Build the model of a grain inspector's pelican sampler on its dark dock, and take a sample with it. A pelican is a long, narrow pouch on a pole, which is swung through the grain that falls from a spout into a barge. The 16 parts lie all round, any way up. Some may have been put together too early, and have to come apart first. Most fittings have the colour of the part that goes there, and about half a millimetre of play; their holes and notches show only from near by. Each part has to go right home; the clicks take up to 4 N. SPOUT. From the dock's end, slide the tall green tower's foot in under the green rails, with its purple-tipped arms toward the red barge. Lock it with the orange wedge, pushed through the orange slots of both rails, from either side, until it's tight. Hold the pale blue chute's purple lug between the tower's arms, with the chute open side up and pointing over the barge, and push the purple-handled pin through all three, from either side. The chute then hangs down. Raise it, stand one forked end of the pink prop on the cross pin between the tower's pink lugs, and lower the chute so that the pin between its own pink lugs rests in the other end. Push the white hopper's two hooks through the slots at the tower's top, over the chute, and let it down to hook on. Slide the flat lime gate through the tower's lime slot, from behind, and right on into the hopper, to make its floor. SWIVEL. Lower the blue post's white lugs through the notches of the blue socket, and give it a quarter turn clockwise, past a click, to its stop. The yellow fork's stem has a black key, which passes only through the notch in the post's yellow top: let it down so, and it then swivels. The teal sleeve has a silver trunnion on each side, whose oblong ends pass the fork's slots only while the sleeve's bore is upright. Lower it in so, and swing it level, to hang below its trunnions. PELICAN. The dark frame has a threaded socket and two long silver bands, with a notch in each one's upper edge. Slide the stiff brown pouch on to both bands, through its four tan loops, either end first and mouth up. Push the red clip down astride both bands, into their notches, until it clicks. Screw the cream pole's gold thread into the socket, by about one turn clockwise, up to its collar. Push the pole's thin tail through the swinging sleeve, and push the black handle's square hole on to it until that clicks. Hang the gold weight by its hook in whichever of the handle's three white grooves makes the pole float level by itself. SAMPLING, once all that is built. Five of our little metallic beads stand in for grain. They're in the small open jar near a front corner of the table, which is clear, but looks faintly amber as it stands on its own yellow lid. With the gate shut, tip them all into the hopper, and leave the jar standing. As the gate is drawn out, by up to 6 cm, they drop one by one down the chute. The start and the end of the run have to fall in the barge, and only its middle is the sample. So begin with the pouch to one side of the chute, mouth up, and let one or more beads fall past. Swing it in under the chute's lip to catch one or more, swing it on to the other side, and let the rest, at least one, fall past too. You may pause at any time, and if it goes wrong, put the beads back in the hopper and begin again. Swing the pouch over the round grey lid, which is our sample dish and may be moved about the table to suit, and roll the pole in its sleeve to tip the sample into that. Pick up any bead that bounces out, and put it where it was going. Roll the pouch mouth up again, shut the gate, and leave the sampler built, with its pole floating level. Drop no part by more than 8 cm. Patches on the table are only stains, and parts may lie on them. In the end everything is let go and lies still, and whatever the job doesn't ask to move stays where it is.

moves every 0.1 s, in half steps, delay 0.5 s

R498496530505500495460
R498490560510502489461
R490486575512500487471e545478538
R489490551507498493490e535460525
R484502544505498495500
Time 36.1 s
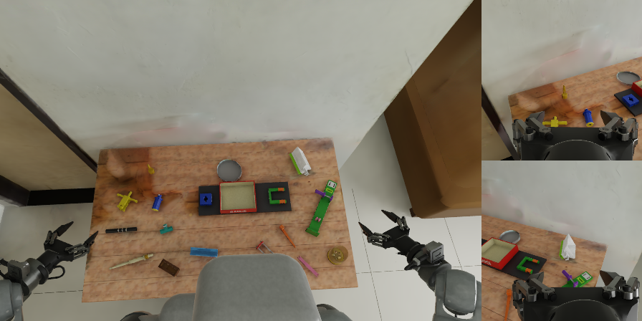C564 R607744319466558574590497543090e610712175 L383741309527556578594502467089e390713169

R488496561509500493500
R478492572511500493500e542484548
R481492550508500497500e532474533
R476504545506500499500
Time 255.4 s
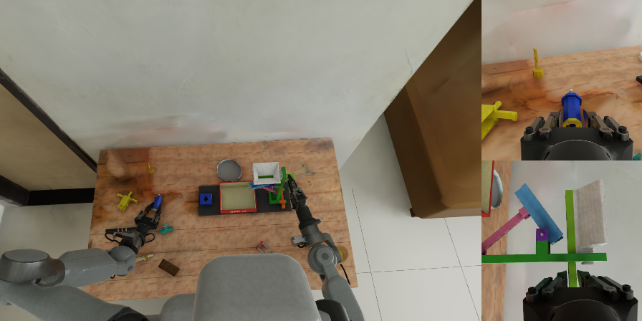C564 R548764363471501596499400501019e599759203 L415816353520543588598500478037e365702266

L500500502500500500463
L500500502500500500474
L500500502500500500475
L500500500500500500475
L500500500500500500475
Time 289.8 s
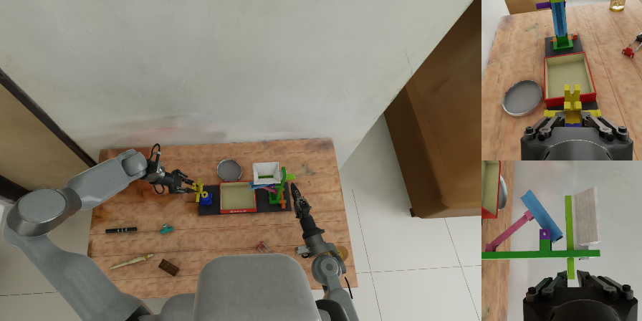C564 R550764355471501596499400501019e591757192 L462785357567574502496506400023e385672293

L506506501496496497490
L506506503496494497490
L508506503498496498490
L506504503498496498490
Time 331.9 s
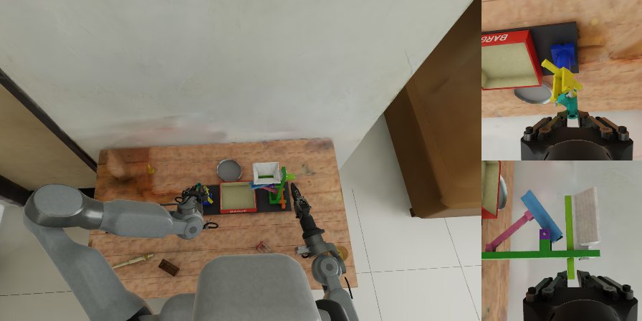C564 R550764355471501596499400501018e591757192 L463780359501574567400499502017e392673300

L494500499
L496500501
L495500503
L495502505
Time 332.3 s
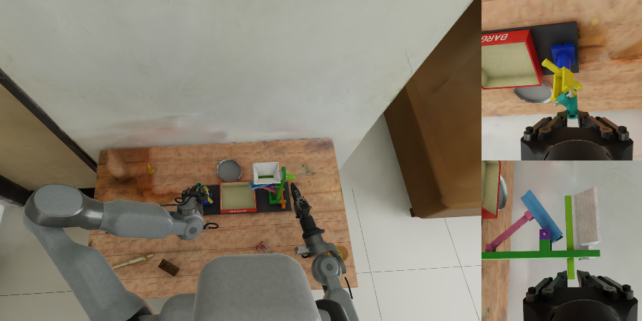C564 R550764355471501596499400501018e591757192 L463780359501574568400500502017e392673300

L497502506
L500502502
L502504498
hold
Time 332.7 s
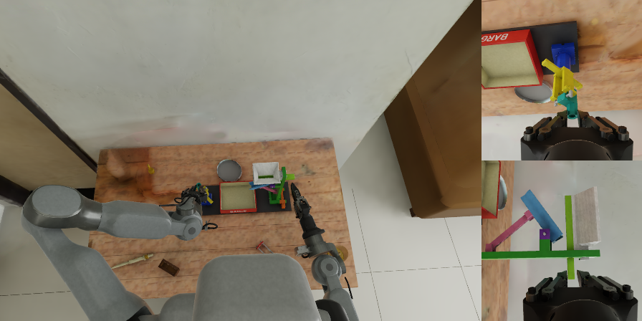C564 R550764355471501596499400501018e591757192 L463780359502574568400500502017e392673299

hold
hold
hold
L500504502
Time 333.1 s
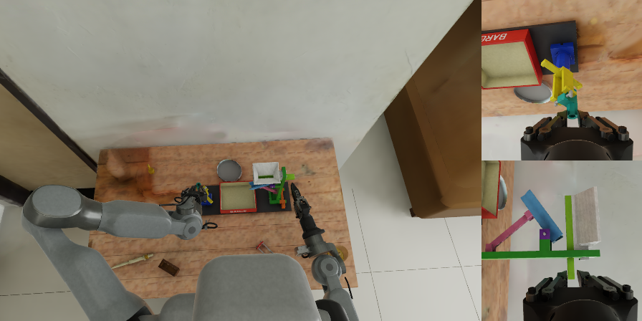C564 R550764355471501596499400501018e591757192 L463780359501574567400500502017e392673299

L500506500
L500508500
L500510500
L500510500
L500512498
L498512498
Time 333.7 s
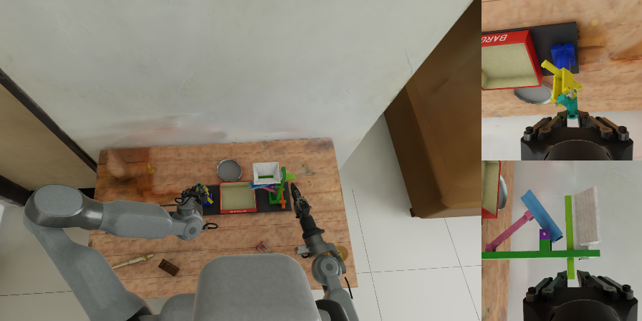C564 R550764355471501596499400501018e591757192 L463781359501574567400500502017e392674300

L498512498
L498508498
L500504498
L498504498
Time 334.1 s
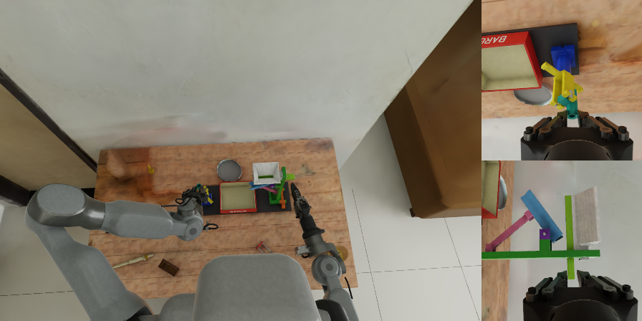C564 R550764355471501596499400501018e591757192 L463782359501574568400500502017e393675301

L498504498
L498504498
L498504498
L498504498
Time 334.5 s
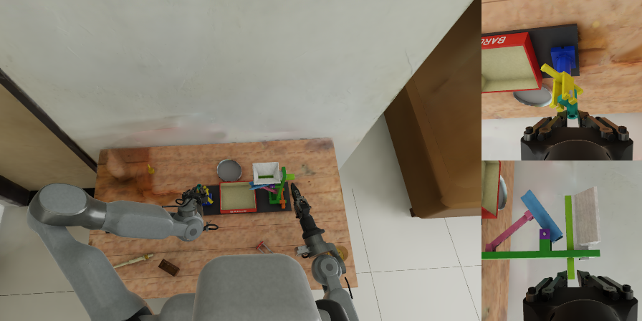C564 R550764355471501596499400501018e591757192 L463783359501573568400500502017e392675300

hold
L498506500489500490490
L498508502479500479490
L494506501482498483490
L494506501482498483490
L496508499475500478490
L494508501471500474490
L494508503471498474490
L494510501471498474490
L494510501473500474490
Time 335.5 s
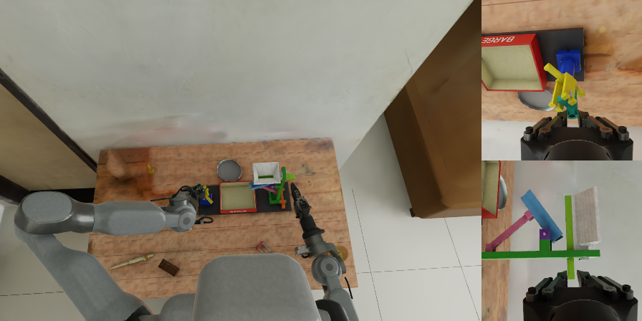C564 R550764355471501596499400501018e591757192 L463785360510580560401511502017e386676295

L494510501473500474490
L496510501471498474490
L495510503471498476490
L495510503473500476490
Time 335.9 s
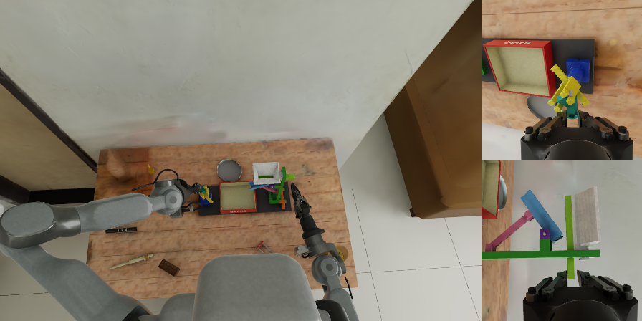C564 R550764355471501596499400501018e591757192 L463786360526587543405530498017e379677288

L496510501473500474490
L496512501473498474490
L498512502473498474490
L498510502473500476490
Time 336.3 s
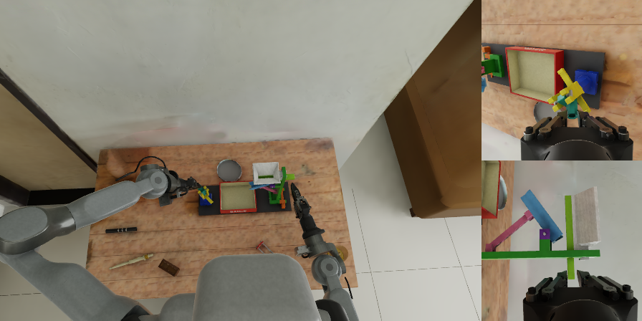C564 R550764355471501596499400501018e591757192 L462788360543587525412546490017e377679285

L497508504484500486490
L495504503
L496502501
Le503492505
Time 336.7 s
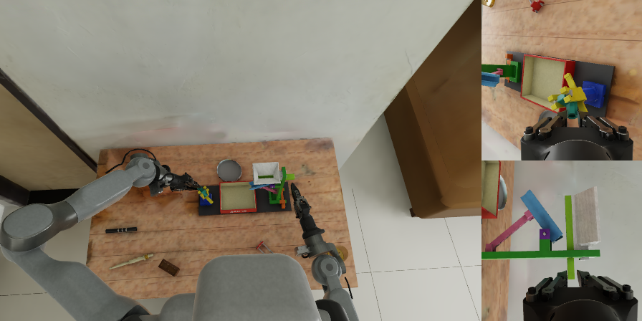C564 R550764355471501596499400501018e591757192 L463790360559580509422559479017e377683287

Le503492505
L496502501500500502514
L496500501500500502508
L498500502500500502506
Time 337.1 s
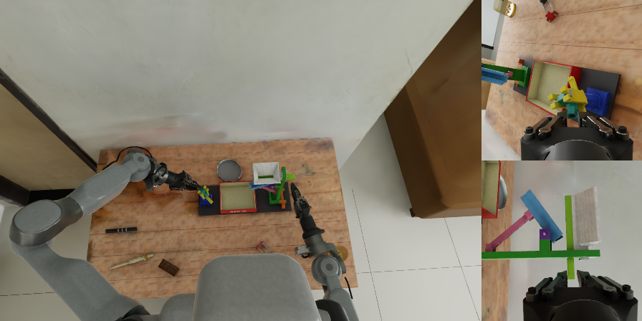C564 R550764355471501596499400501018e591757192 L463791360566575501428564473017e379686290

L503494505
L503494505
L502496502
hold
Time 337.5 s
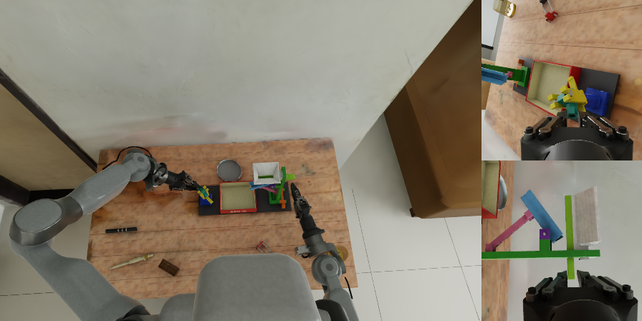C564 R550764355471501596499400501018e591757192 L462791359566575501428563473021e380685290

hold
hold
hold
R494518481488502511500
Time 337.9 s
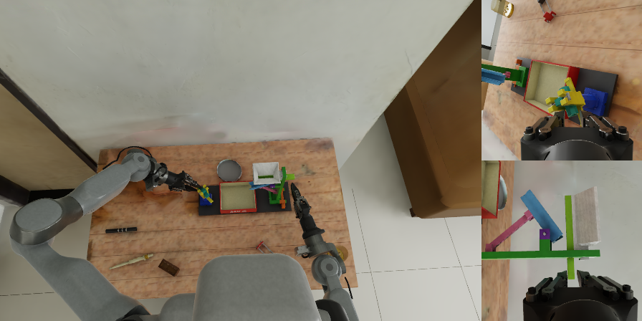C564 R550764355471501596499400501018e591757191 L462791359565576501427563473025e380685290

R489534460477502523500
R487540446470500528500
R487540446470500528500
R489540446472502526506
R487542446472502526506
R487542446470502526506
R487540446470500526500
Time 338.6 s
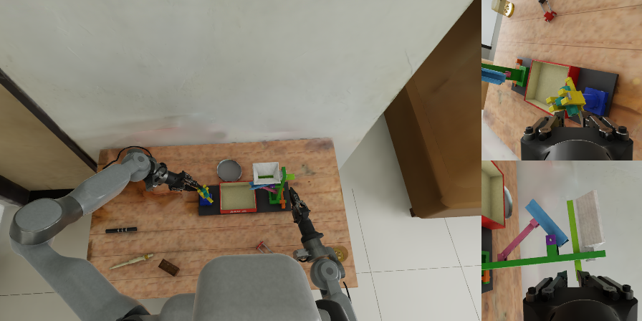C564 R549768350471508595509401511018e589754187 L462791359565576501427563472025e380685290

R489538446470500526500
R489540446470502526500
R489540446472502526505
R489540446472502526505e513462480
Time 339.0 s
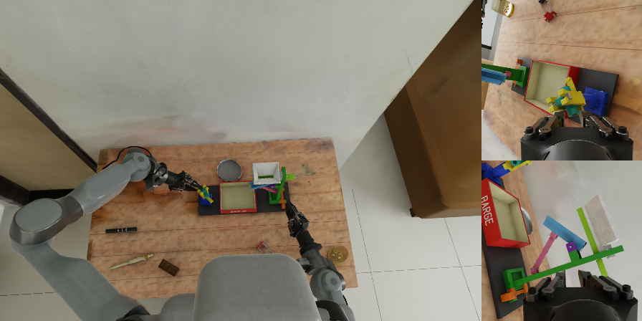C564 R546776340469521593528409531023e587748179 L462791359565576501427563473025e380685290

R489542446470502526505e516464484
R485542444470500526500
R487542446470500526500
R489542446470500526500
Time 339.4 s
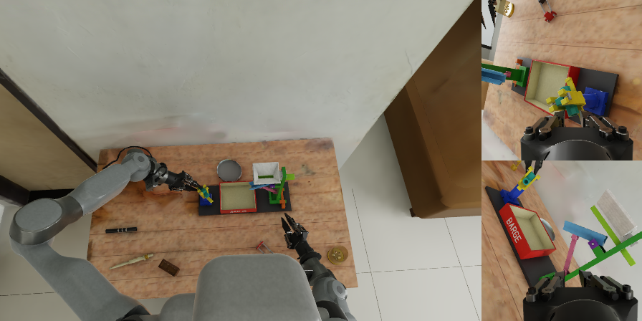C564 R543784329464533587545425548025e586742174 L462791359565576501427563473025e380685290

R491544446470500524505
R491544446470500524505
R493540451472500525505
R495536459477502519500
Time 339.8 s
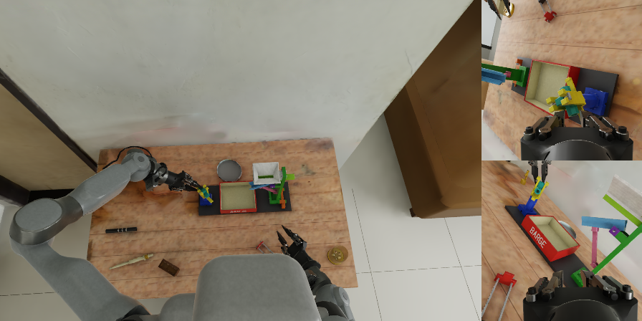C564 R540792319457542580559447561030e588736170 L462791359565576501427563473025e380685290

R497530465482502516500
R497518479489500509500
R500516482491500507500
R498514484491500509500
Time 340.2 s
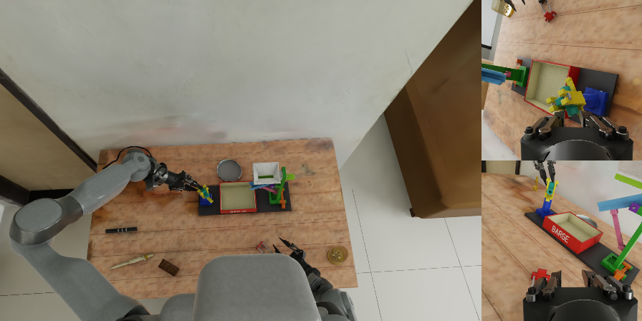C564 R537799309448548570567472569035e589732169 L462791359565576501427563473025e380685290

R498516482491500507500
R498512486493500505500
R498510488493500505500
R500510488493500505500
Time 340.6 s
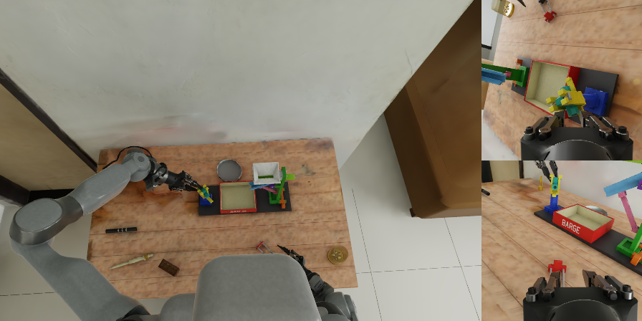C564 R536804303443550565569487571036e590730168 L462791359565576501427563473025e380685290

R500510488493500505500
R499510490494500503500
R499510490495500503500
R499506492
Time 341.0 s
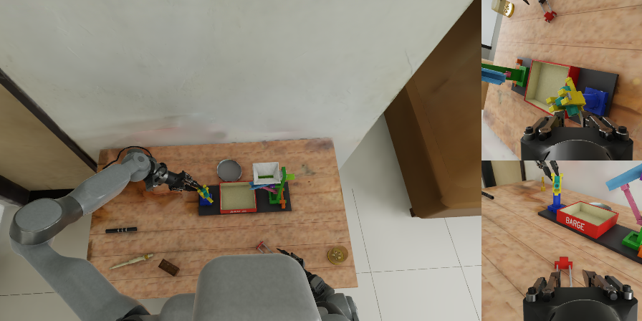C564 R535806300441551563570494571036e590730168 L462791359565576501427563473025e380685290

R501504494
hold
hold
hold
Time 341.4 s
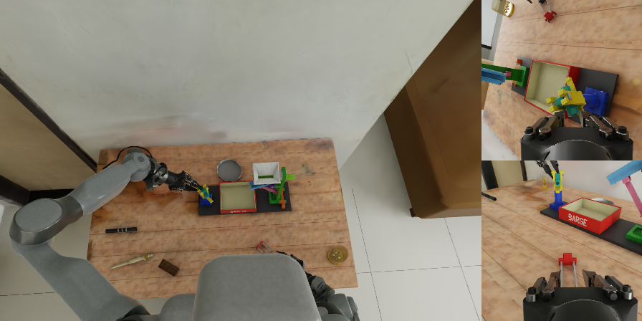C564 R535807299439551561570499571036e591730168 L462791359565576501427563473025e380685290

R491518505
R484530512
R483532518
R490518513
R490512513
R488510515
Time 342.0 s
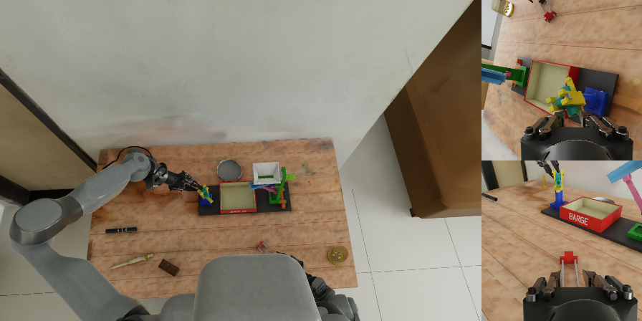C564 R534809298439551560570500571036e591730169 L462791359565576501427563473025e380685290

R488510516
R490508513
R494508511
R497506508
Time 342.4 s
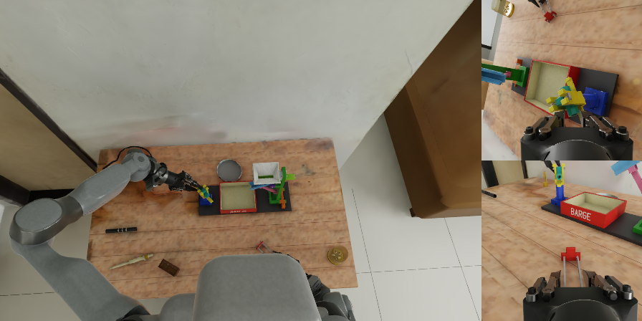C564 R532813300439551560570500571036e590735171 L462791359565576501427563473025e380685290

R497504508
R495504507
R495506509
R495506509
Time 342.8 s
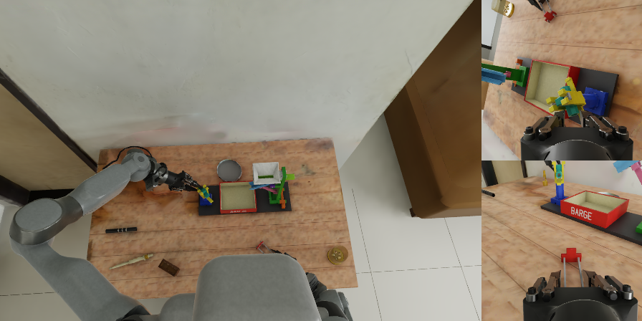C564 R530815302439551560570500571036e590738173 L462791359565576501427563473025e380685290

R497504508
R499502504
hold
hold
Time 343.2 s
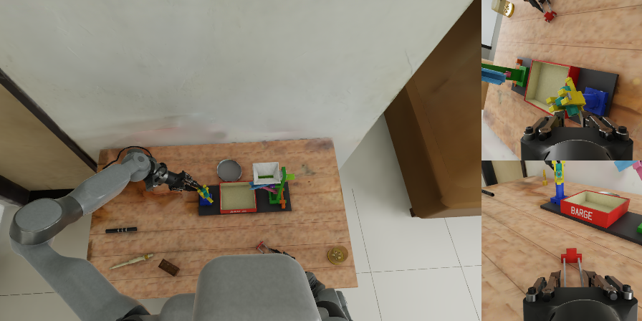C564 R529816303439551560570500571036e589739173 L462791359565576501427563473025e380685290

hold
R499500504498500500463
R499500504498498500463
R499498504500498500472
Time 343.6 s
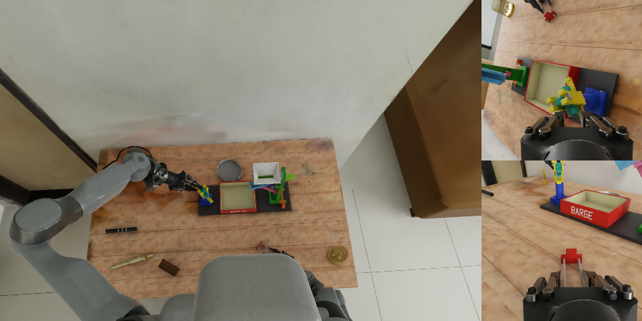C564 R528817303439551560570500571036e589740174 L462791359565576501427563472025e380685290

R500498502500500500472
R500500500500500500472
hold
hold
hold
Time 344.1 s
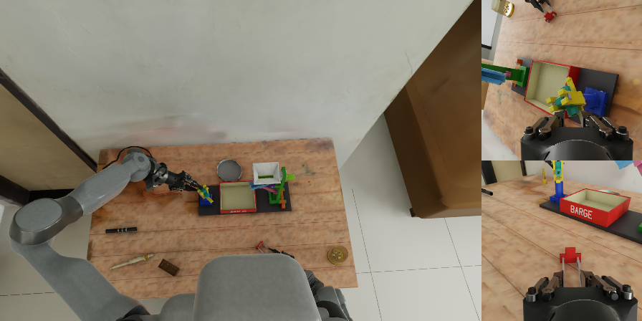C564 R528817304439552560570500572028e589741174 L462791359565576501427563472025e379685290

L484482502506496501500
L469464502510492503500
L472432500508494503500
L488408496504498501500
L498390500
L498390500
L506390499
L510390499498500500500
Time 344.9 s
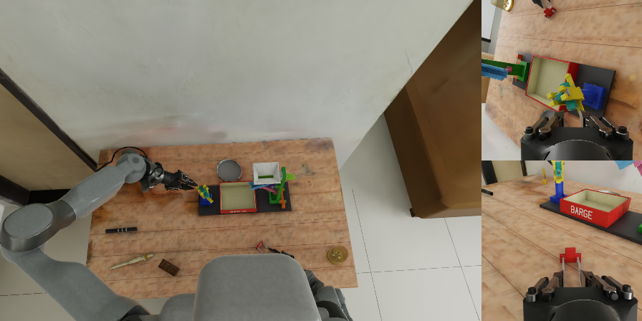C564 R528817304439552560570500572028e589741175 L458786360564577506427563472025e376682286

L519434496494498499500
L527474496494500499500
L527502492492500501500
L527502494492498501500
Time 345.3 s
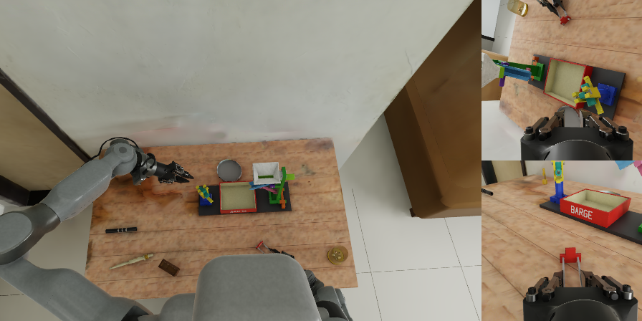C564 R528817304439552560570500572028e589741175 L458765360564577507428563472025e374674279

L527500494492496501500
L527500494492498499500
L519500494494500499500e505510511
L517508494494498501500e502516512
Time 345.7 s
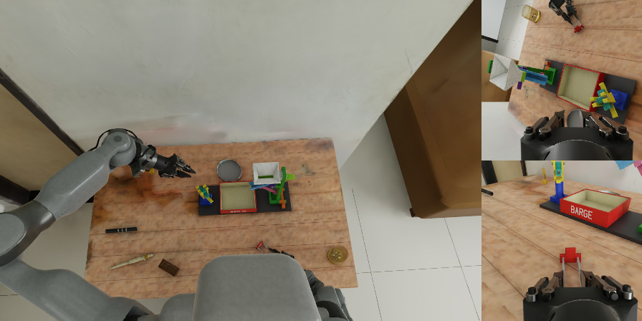C564 R528817304439552560570500572028e589741175 L462754358564577504428562469025e375669278

L521512495492496499500
L525516491492498499500
L525516491492498501500
L523516493492498501500
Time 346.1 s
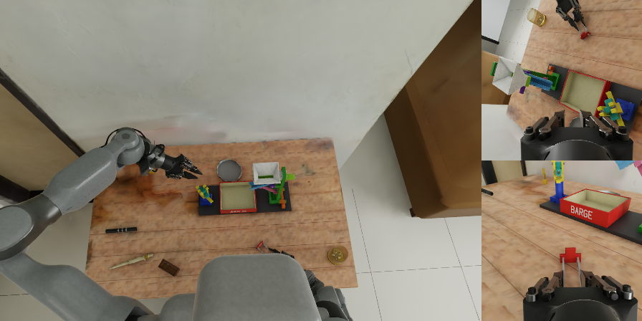C564 R528817304439552560570500572028e589741175 L468754357564577501428560465025e378667282

L523518493492498501500e506522517
L521520493492498501500e504528517
L519510494494498497500
L517510494494498499500
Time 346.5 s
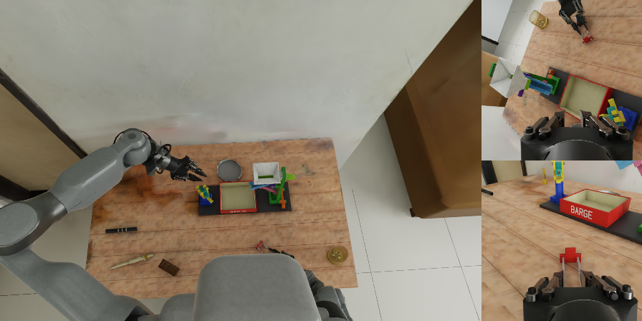C564 R528817304439552560570500572028e589741175 L472756356564577498429558460025e379669285

L519514491492498501500
L524516489492500501500
L522518489492498501500e506522515
L520518489492498501500e504526515
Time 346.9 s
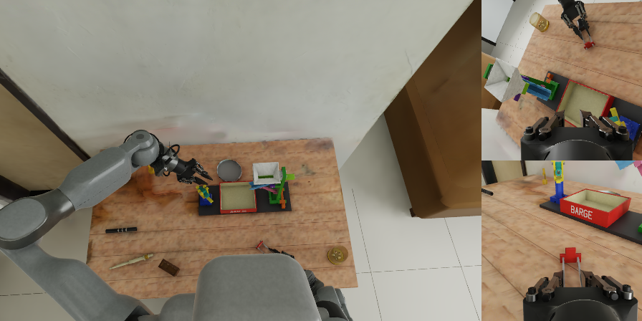C564 R528817304439552560570500572028e589741175 L476760354564577495429555456025e381671288

L524514489492498501500
L524514489492498501500
L519512493494498499500
L515514492494498501500
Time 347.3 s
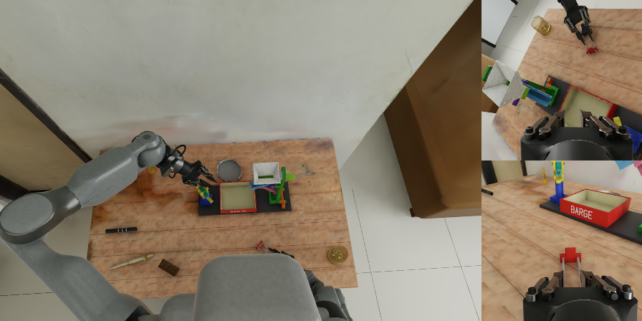C564 R528817304439552560570500572028e589741175 L481762352563577491430553453025e383672291

L518514488492498501500
L520516485492498503500e508522513
L518518486492498503500e506526513
L524514485492500499500
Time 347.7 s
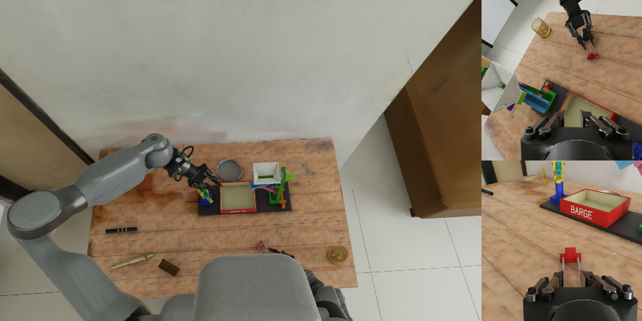C564 R528817304439552560570500572028e589741175 L485765349563577488430549449025e385675294

L524514485492498501500
L522514487492498503500
L515512490494500501500
L514514488492498501500
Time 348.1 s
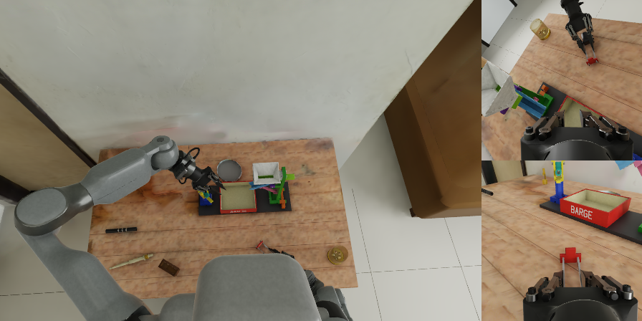C564 R528817304439552560570500572028e589741175 L489768347562577485430545445025e387677296

L516514486492498503500
L519516482492500503500
L519516482492498503500e511516512
L516518484492498503500e509518509
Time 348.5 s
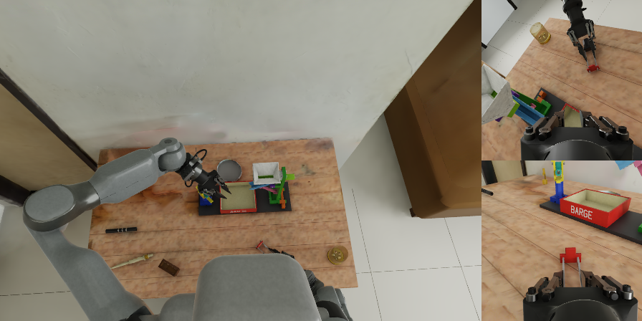C564 R528817304439552560570500572028e589741175 L493770344562577481430542442025e389678299

L521514483492498501500
L521512483492498501500
L516510488494498501500
L516512486494500503500
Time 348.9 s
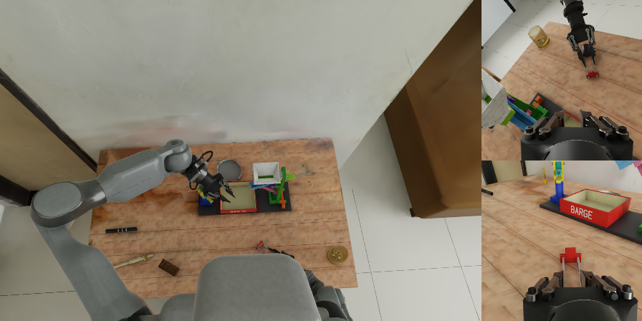C564 R528817304439552560570500572028e589741175 L497773341560576477430537439025e392680302

L514512484492500503500
L517514480492500503500
L517514480492498503500
L517514478492498503500
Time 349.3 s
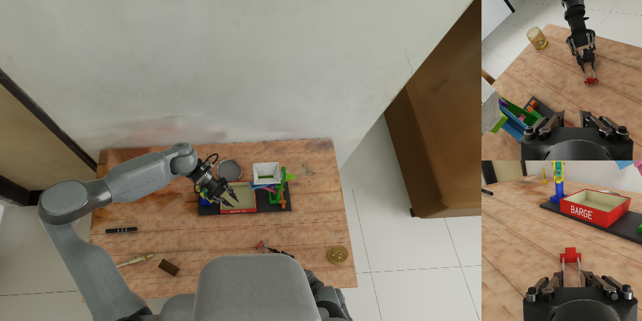C564 R528817304439552560570500572028e589741175 L500776337560576474430533436025e395682304

L517516478492498503500
L517516478492500503500
L512512484492500503500
L510512485494498503500
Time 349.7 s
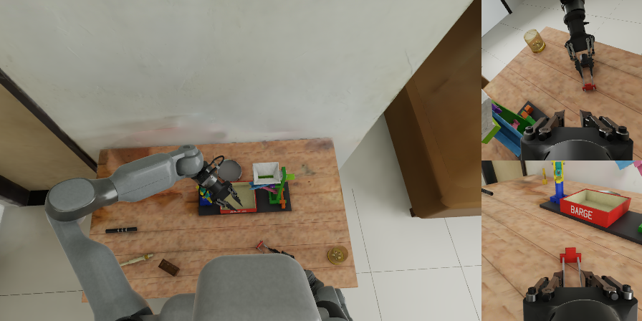C564 R528817304439552560570500572028e589741175 L504778334558575470430528434025e398683306

L513512482494498503500
L515512476492500503500
L516514474491500505500
L515514478491500505500
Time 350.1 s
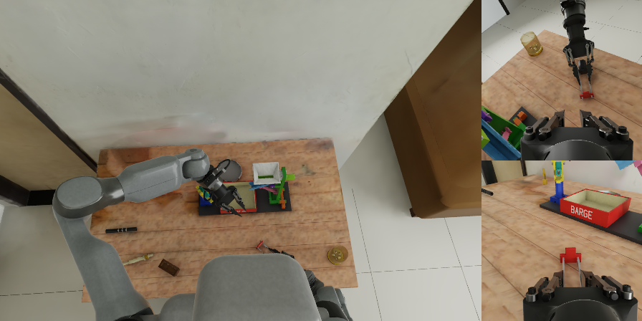C564 R528817304439552560570500572028e589741175 L507780330557575466430522432025e401684308

L515514476492500503500
L515514478492498503500
L512510484494498503500
L510514485494500503500
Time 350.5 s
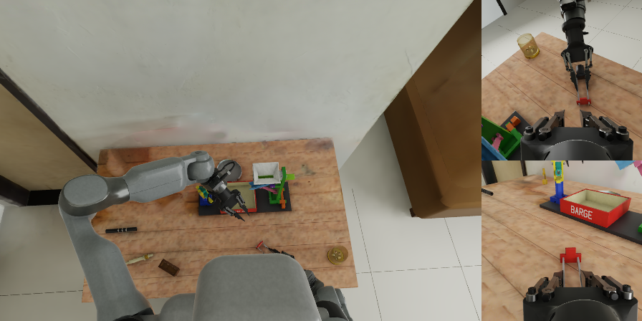C564 R528817304439552560570500572028e589741175 L510782326555574462430517431025e403685310

L510518483494500503500
L511524481494500503500
L513522482494500503500
L512522484492498503500
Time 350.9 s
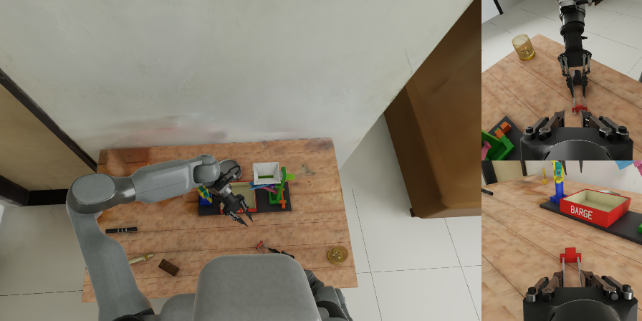C564 R528817304439552560570500572028e589741175 L513784321554573458430511430025e407687312

L512522484492498503500
L508522483494498503500
L508516487
L505516495
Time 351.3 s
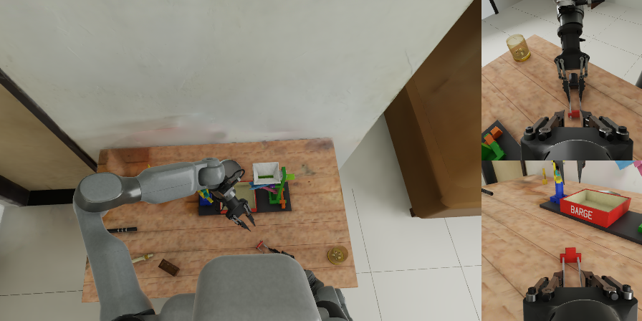C564 R528817304439552560570500572028e589741175 L515788318552573455429507430025e410689313

L503520496
L500522500498500502500
L500520500
L500518500
